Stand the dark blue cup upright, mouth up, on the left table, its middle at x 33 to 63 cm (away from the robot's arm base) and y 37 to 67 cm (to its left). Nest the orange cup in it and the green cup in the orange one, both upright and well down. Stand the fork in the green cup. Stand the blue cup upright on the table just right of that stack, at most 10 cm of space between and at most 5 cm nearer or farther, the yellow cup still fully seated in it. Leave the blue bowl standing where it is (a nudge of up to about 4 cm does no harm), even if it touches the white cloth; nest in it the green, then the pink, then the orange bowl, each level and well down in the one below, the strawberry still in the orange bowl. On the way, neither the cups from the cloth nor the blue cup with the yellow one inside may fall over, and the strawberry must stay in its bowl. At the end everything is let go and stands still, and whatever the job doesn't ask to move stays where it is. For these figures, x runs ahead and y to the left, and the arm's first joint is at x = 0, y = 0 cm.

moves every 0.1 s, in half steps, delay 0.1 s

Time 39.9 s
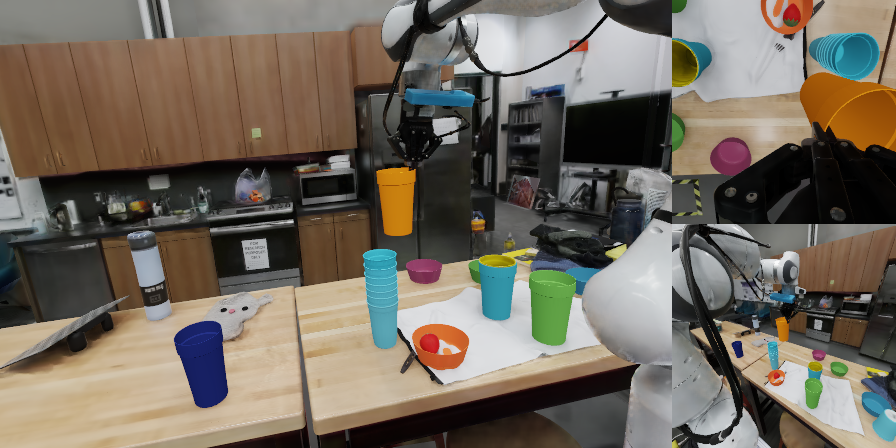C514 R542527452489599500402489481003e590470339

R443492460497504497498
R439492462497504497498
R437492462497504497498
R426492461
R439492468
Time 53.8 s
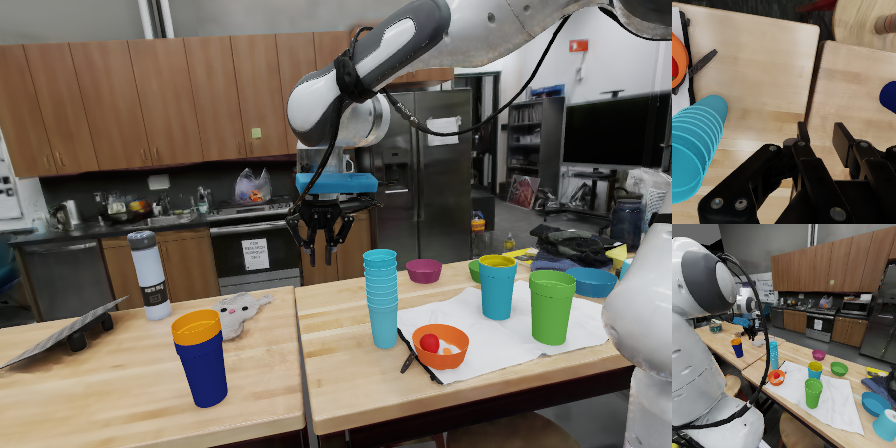C514 R488561412491599495404490473029e583470338

R617494508
R600496506
R604496505504502499505
R606498505504502499505
R614500506
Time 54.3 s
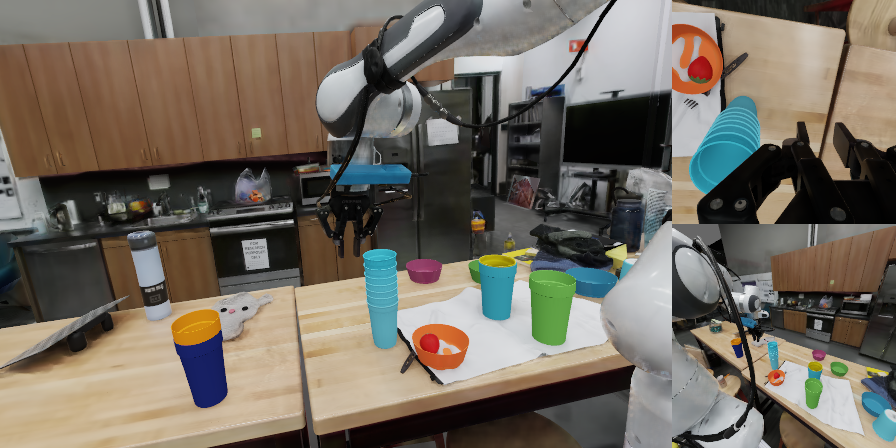C514 R503558414491599496404490472032e589470329

R597502505
R599506505
R603510503
R612512505
R596512501
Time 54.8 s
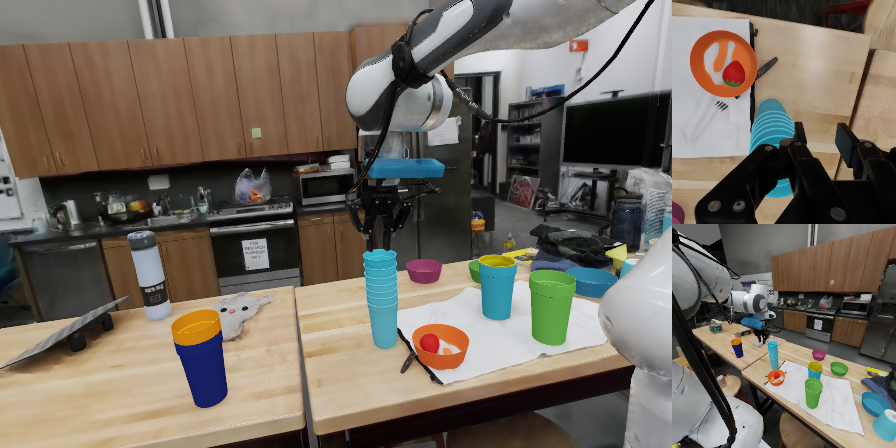C514 R518558417491600496404490472034e593470323

R598514501
R601518502
R611522503
R595520504
R599522503505504496505
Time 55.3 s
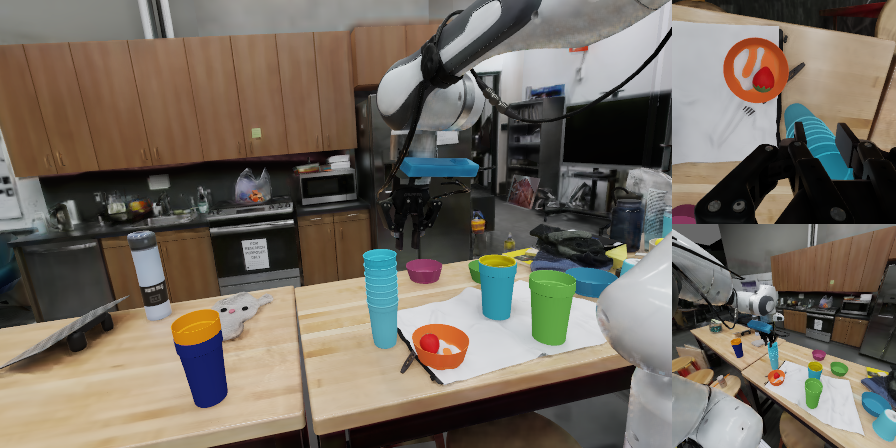C514 R533559418490599496404489473034e597471317

R601524504505502496505
R612528505505502496505
R597524503505502496500
R599526505505502496500
R602526506505502496500
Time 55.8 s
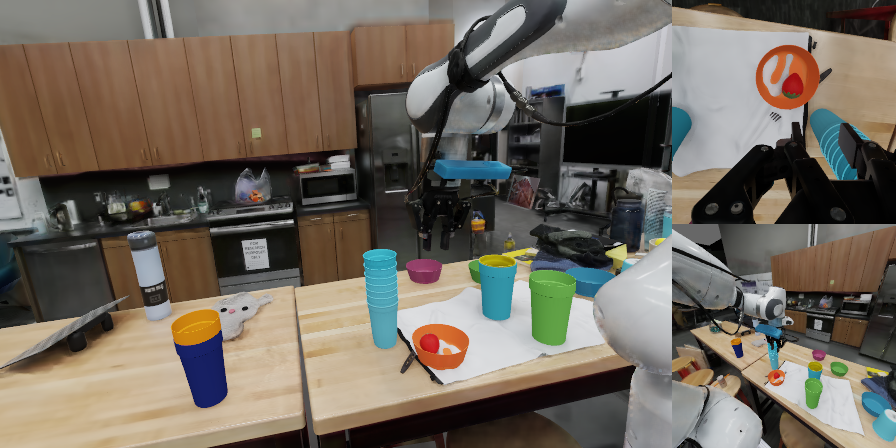C514 R548562420489599495404488473039e599472314

R610530507507502494500
R593526504507502496500
R593526504507502496500
R597528505507502496500
R607530509507502496500
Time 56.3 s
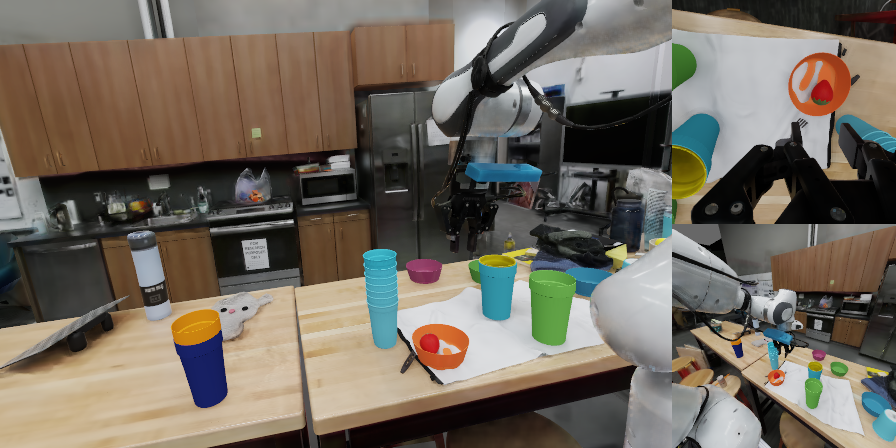C514 R563564422490599495404489473039e600472311

R590528509507502496500
R590528509507502496500
R595528510507502496500
R603532512507502496500
R588528508507502496500
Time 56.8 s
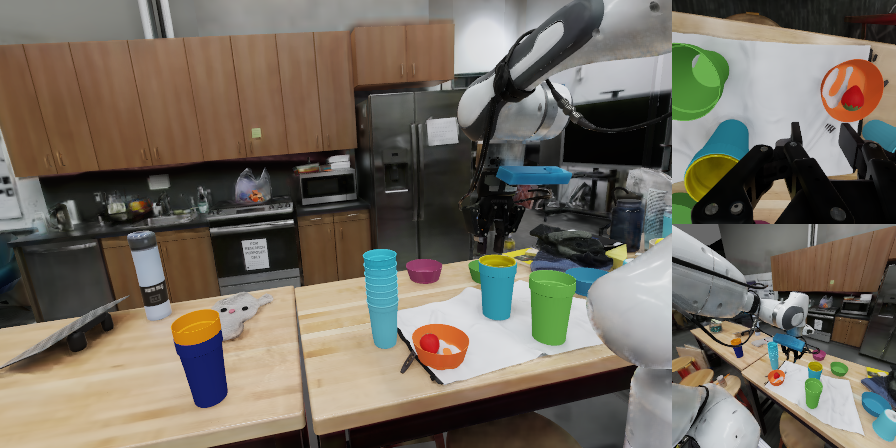C514 R578567423490599495404489473039e601473311

R590530507507502496500
R593532511507500496500
R601534512505500496500
R586532510505500496500
R587534512505502496500
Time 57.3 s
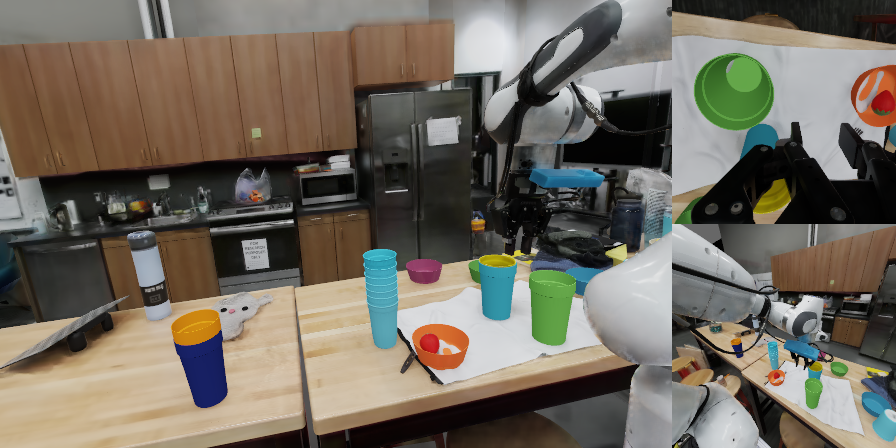C514 R593570425489599496404489473039e602473311

R591534513505500494500
R598534513505500494500
R585530513503500495500
R577526513503502495500
R569522515503502495500
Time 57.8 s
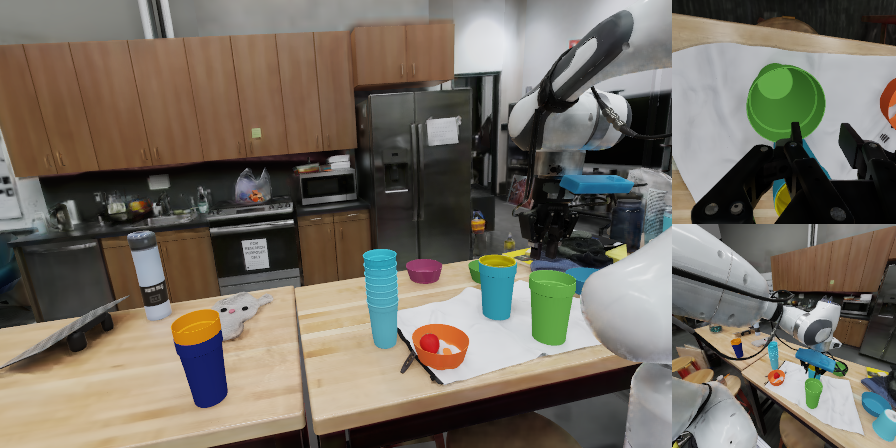C514 R607574426489599497404488474039e602472314

R565518515502500493500
R560518514502500493500
R553516512504500493500
R547516511505500494500
R542514509503500495500
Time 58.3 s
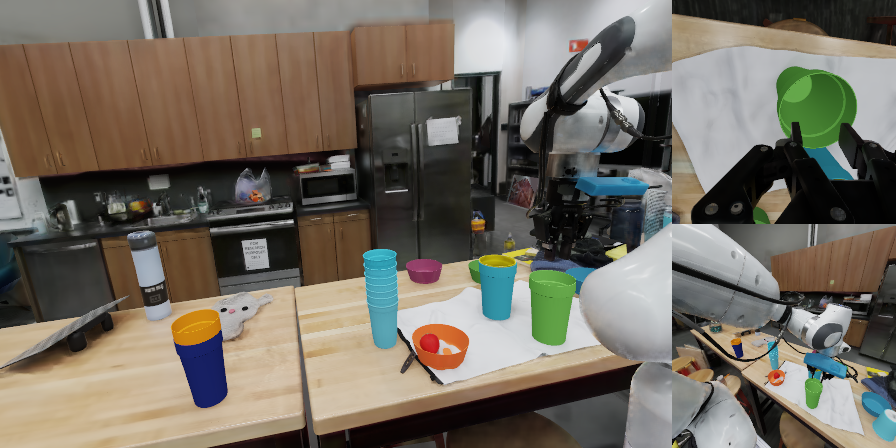C514 R615576427489599496404488474039e603471317

R540514509503500495500
R540512509503502495500
R540514509502502493500
R535512506502500493500
R529512506504500493500
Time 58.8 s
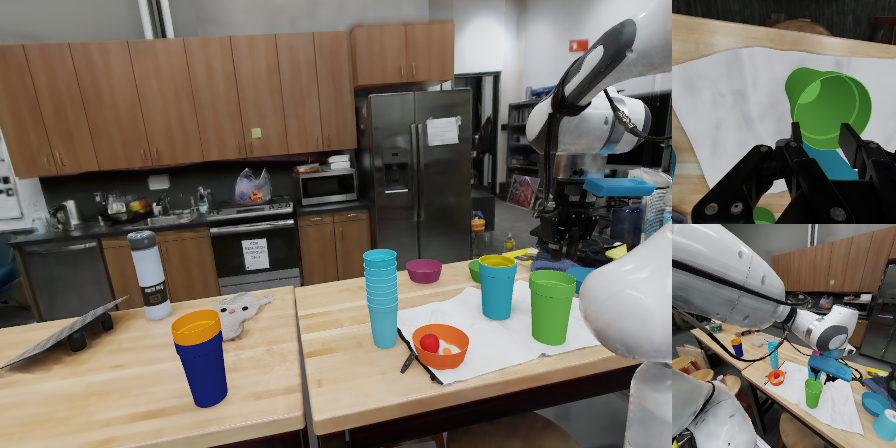C514 R619577428489599496404488474039e603471319

R524510505505500494500
R522510504505500494500
R521510502503500495500
R520510503503502495500
R515508502
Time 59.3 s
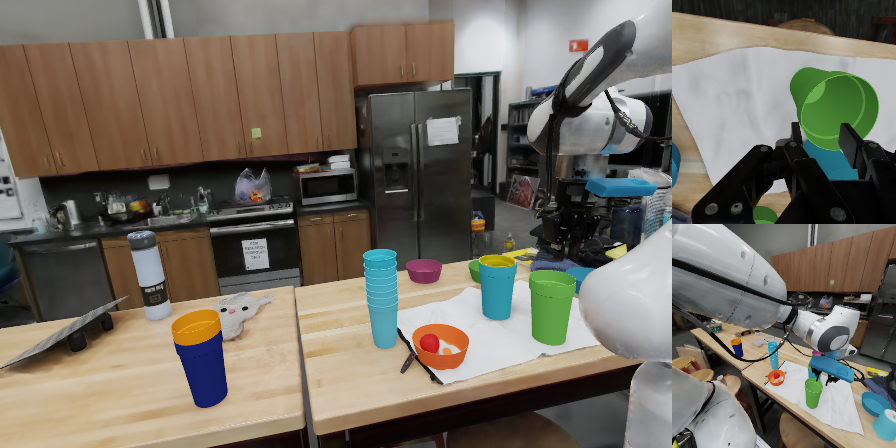C514 R620577429490599497404489473039e603471320

R510508499
R504506499
R499504498
R497502497
R497500497
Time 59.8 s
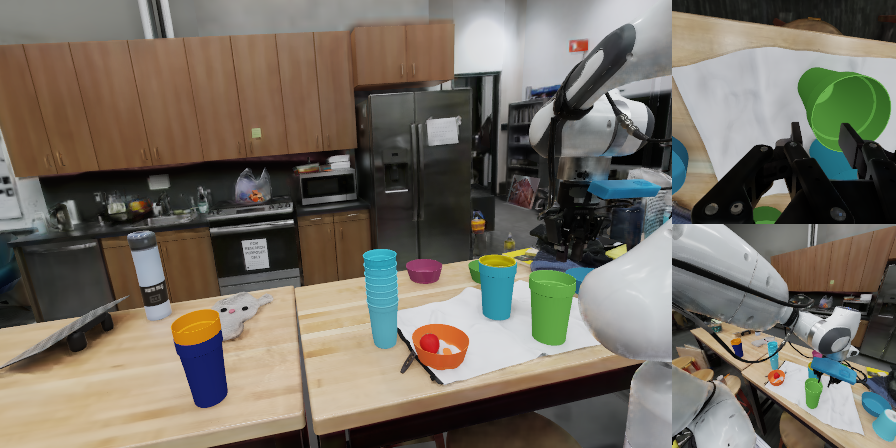C514 R622578429491600498404491474039e603471321

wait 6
R498506499
R498512499
R496530499
R496540499
R496538499
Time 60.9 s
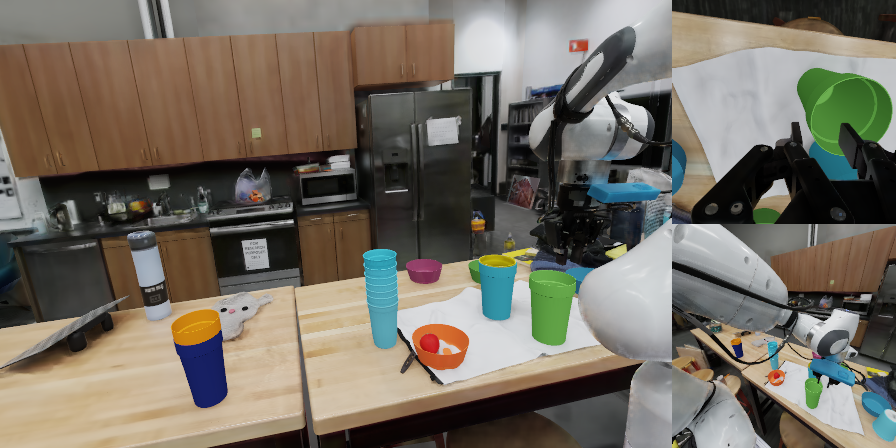C514 R622580429491600498404491474039e603471321

R498538501
R499534504
R499532504
R499530504
R499526504
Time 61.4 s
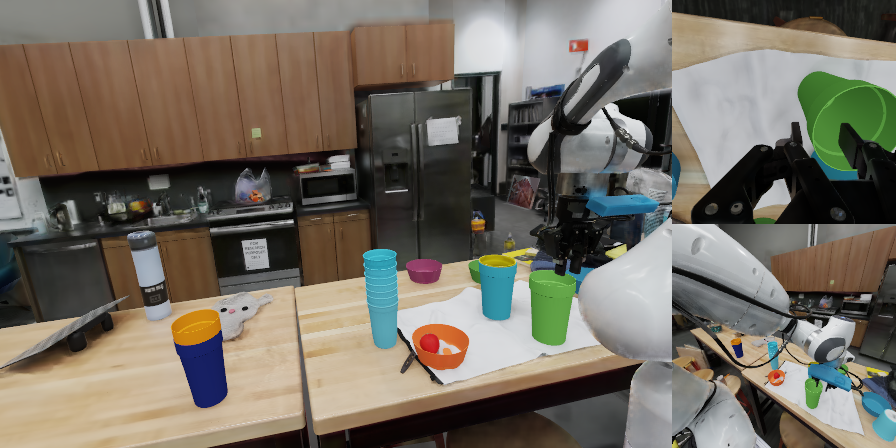C514 R621585428492600499404492474039e603471322

R500526506
R498526507
R498522507
R498518507499498502495
R498512507499498502495
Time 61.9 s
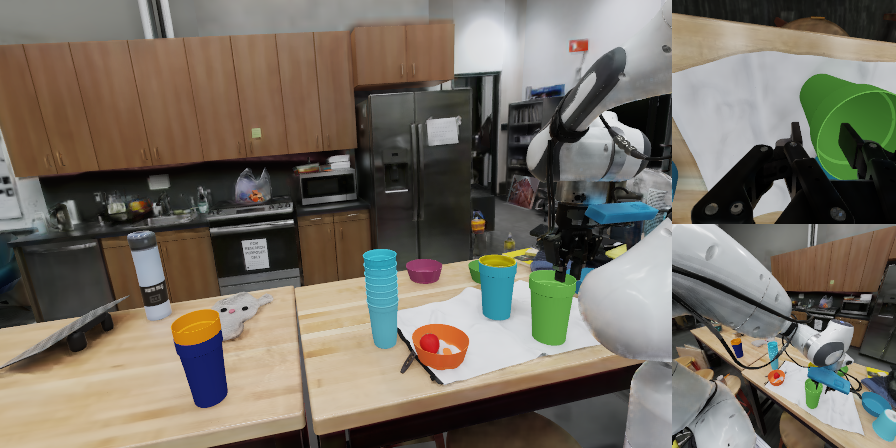C514 R621589428492600498404492474039e603470324

R498508507
R496506507
R496506507
R496506507
R496504507
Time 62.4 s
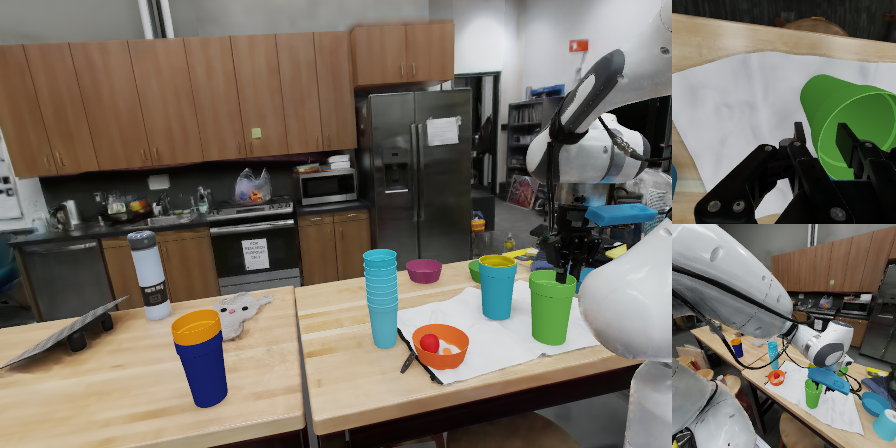C514 R621590428492600498404492474034e603470325

R498502507
R500498506
R501496504
R501496504500500500466
R500496500500500500466
